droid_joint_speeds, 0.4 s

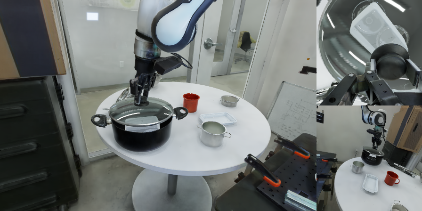R joints 2 23 24 -121 -17 150 13, 556 276 179, 13 7 -99, -43 90 1, 44. Camera 39 552 446, 74 -50 -45, -56 -83 2

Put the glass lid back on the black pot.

[0.02, 0.00, -0.02, 0.00, 0.01, 0.01, -0.01, 0.95]
